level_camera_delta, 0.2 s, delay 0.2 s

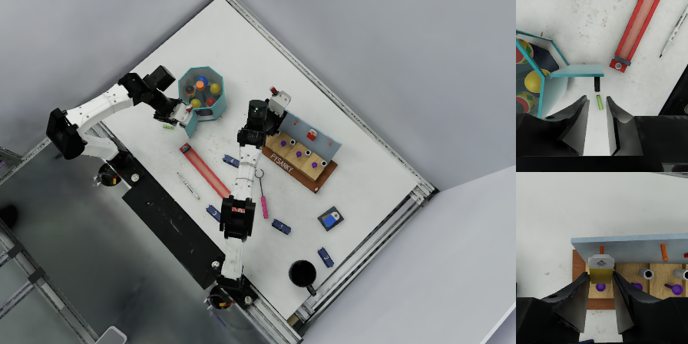R 56 1351 497, 48 65 59, 78 -1 -62, 29. L -288 1338 487, 49 83 -26, -43 -3 -90, 25. Camera 1487, 0 98 22, 100 0 0

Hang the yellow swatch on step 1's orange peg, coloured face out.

R500508499499500501471 L500500500500500500501
